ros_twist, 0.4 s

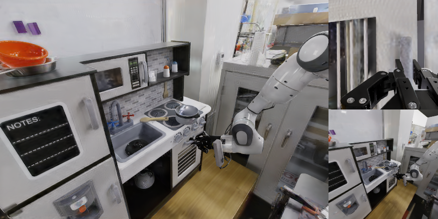R 653 -127 131, 90 34 -26, 27 0 96, 19. Camera 221 451 732, 66 -58 -48, -67 -74 -4

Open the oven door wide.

twist: {linear: {x: -0.102, y: -0.047, z: 0.000}, angular: {x: -0.16, y: -0.04, z: 0.21}}
gripper: {position: 0.000}
